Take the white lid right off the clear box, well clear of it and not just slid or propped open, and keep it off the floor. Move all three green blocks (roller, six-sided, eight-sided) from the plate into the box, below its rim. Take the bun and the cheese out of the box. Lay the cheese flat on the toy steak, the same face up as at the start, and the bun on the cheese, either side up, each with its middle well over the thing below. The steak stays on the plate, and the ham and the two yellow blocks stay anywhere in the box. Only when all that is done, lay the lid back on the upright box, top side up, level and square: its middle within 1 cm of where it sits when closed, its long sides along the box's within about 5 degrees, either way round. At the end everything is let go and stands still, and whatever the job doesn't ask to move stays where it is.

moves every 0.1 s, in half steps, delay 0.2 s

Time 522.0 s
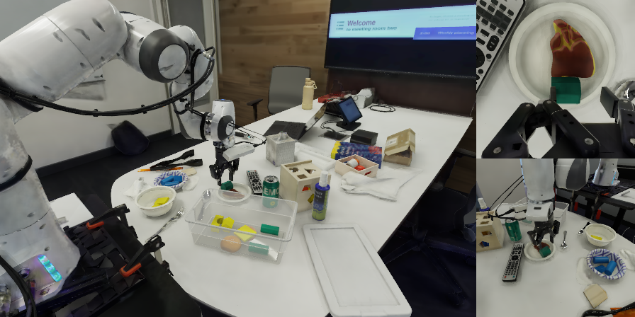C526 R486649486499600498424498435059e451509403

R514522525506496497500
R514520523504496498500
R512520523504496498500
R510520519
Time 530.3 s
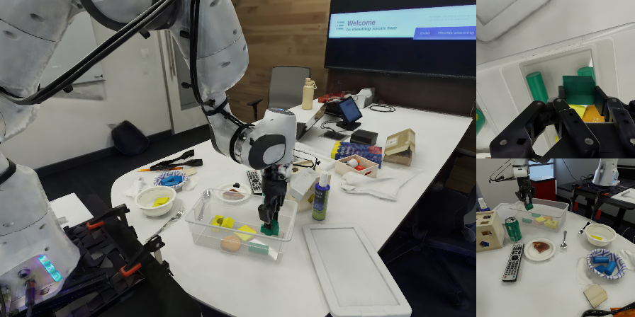C526 R525637405497600499445497416040e463487358

R530548523503500492490
R528544520503500492490
R526542520503500492490
R526540520503500492490
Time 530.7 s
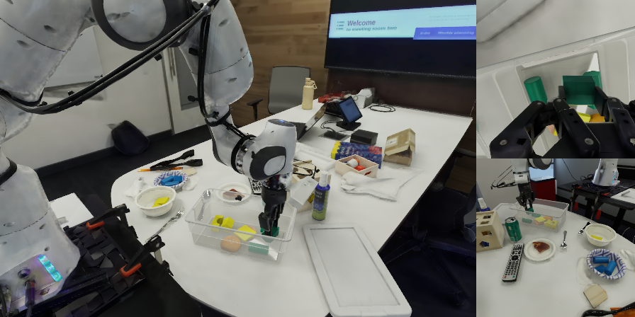C526 R525644405496600499446497416040e466492360

R524538520503500492490
R524538520501500492490
R524538520501500492490
R524532520501500492490
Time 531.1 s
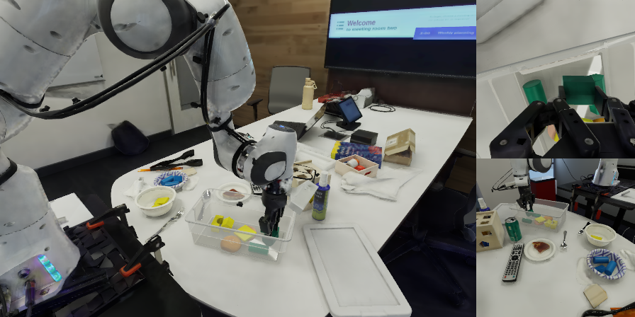C526 R525647405496600500446498416040e467494360

R524526520503500492490
R522520520503502492490
R523518518503502492490
R523516518503502492490
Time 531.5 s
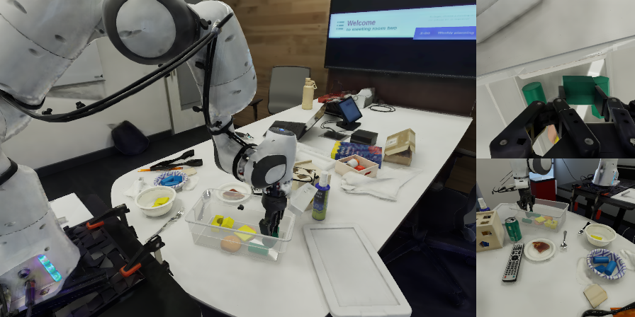C526 R525649405496600499446497416040e468496361

R523516518503500492490
R517516515502500494490
R511514511
R507508507
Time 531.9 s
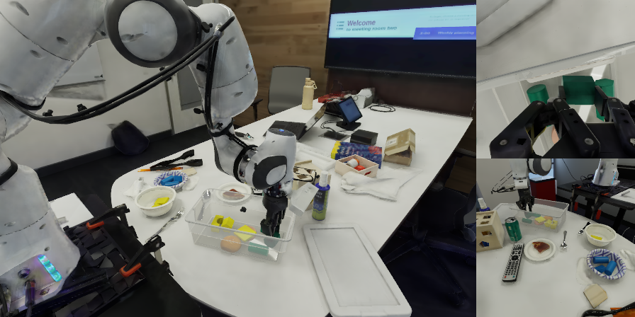C526 R527650407498600500446499416040e468497361

R504502502
hold
hold
hold
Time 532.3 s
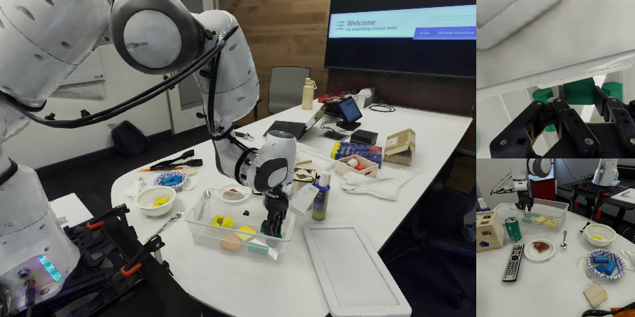C526 R528652408500600501446500416040e469499361

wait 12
R498498498498500500514
R498498498498500500511
R498498498498500500511
R498498498500500500505
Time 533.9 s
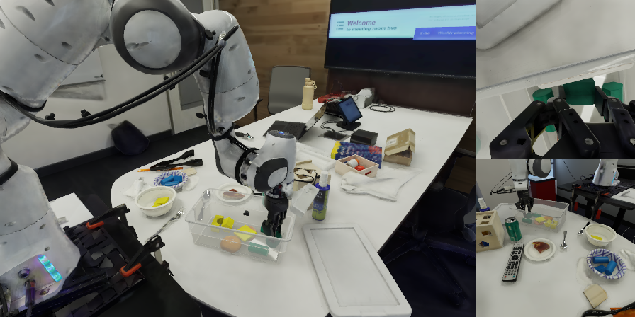C526 R528652408500600500446500416043e469499361

hold
hold
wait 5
R500470500
R500442500
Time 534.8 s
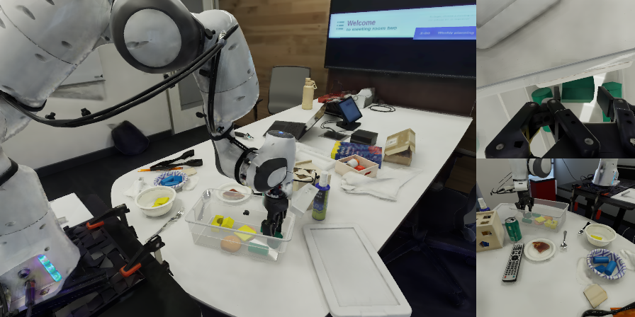C526 R528652408500600500446500416051e469499362

R498426502500512500500
R492420503500524500500
R477434506498536502500
R467452509498546504500
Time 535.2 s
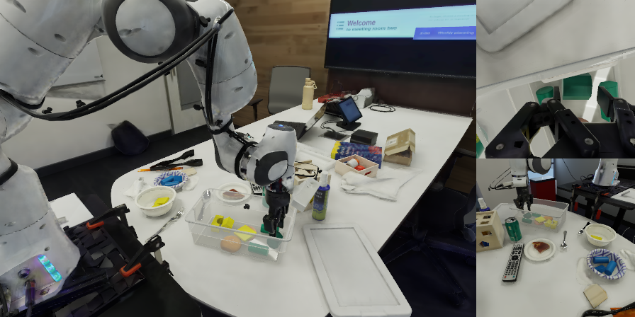C526 R530645407502600500444502417051e467495361

R459470515498552506521
R456482516498554506521
R465488513496554506519
R471492512496554504510
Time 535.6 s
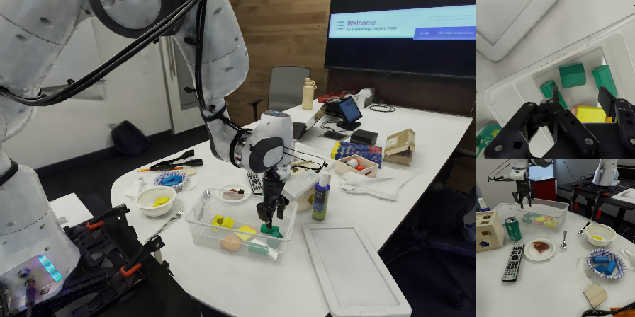C526 R527638409503600500427502432058e463488362

R477492510496556504500
R479494508496556504500
R481494510496556504500
R479494510496556504500
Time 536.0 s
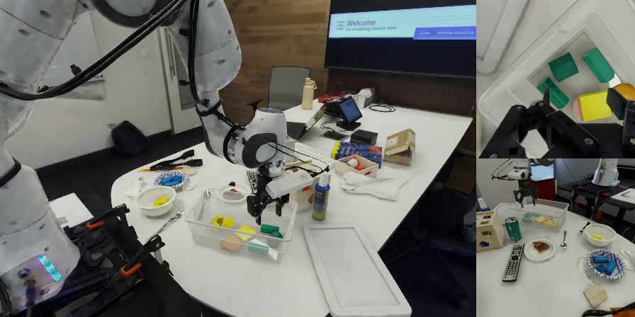C526 R523637410502600497411500454073e460485366

R479494512496554504500
R477496512496554504500
R475496514496554504500
R473496514496556504500
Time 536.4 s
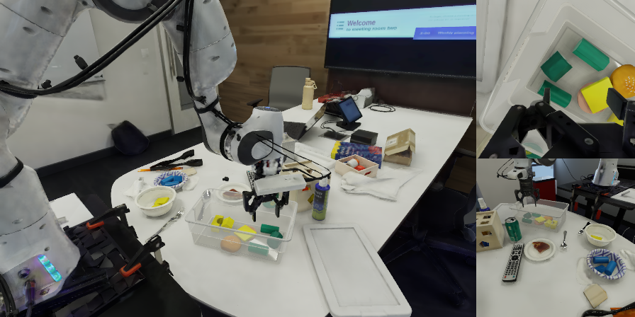C526 R521637411501600496402500481073e458484370

R473496514496556506500
R471494514496556506500
R471494514496554506500
R469494513496554506500
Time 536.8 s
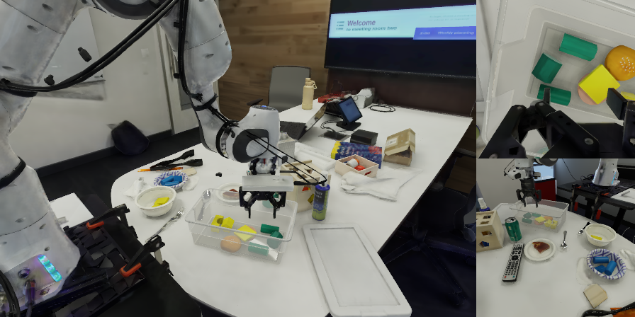C526 R518637413500600495400500509073e456483374

R469496515496554506500
R467496515496554506500
R466496517496554506500
R466496517496552506500
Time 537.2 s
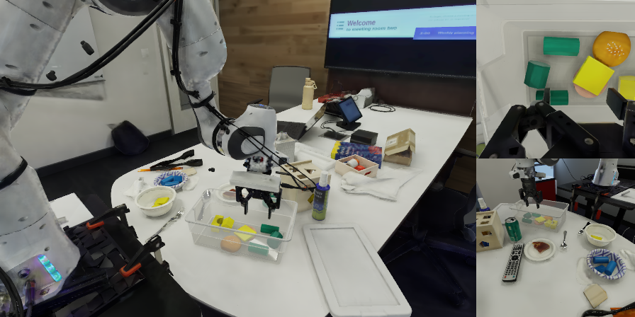C526 R515636414498600494406500535073e454482377

R473496514496540506500
R475496512496536506500
R475496512498534506500
R475498512498534506500
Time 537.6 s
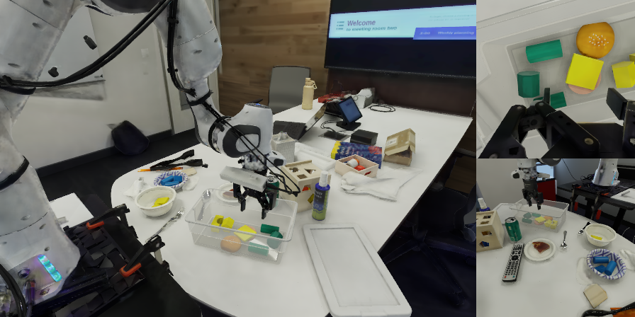C526 R511636416496600493418501557073e452482380

R475498512498532506500
R475498512498532506500
R481496510498522506500
R485496509498514506500
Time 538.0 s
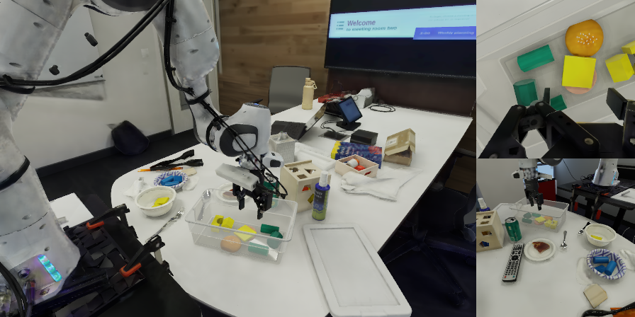C526 R509636417495600493428501570073e450481381

R487496507499508506500
R489496507499504506500
R489498507499502506500
R489498507
